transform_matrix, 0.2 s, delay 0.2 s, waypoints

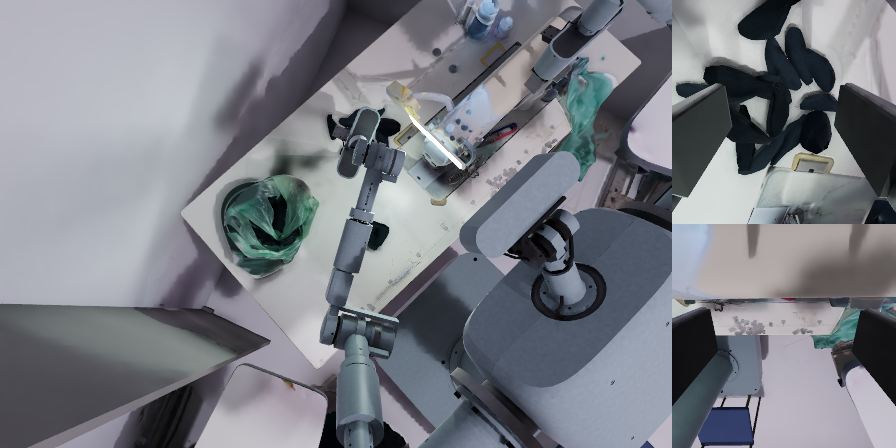R 313 -418 313, 0 -1 -100, -2 -100 1, 88. L 536 -96 87, 30 -30 -90, 35 -85 40, 67. Camera 257 237 1312, 12 -12 -99, -69 -73 0
right matrix: 1.000 -0.020 -0.002 0.313 -0.020 -1.000 -0.010 -0.418 -0.001 0.010 -1.000 0.313; gripper: 0.088
left matrix: 0.888 0.348 0.300 0.536 0.435 -0.848 -0.303 -0.096 0.149 0.400 -0.904 0.087; gripper: 0.067

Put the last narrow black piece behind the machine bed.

right matrix: 1.000 -0.019 0.000 0.313 -0.019 -1.000 -0.011 -0.419 0.000 0.011 -1.000 0.313
left matrix: 0.889 0.354 0.291 0.490 0.436 -0.850 -0.296 -0.052 0.143 0.390 -0.910 0.151; gripper: 0.088
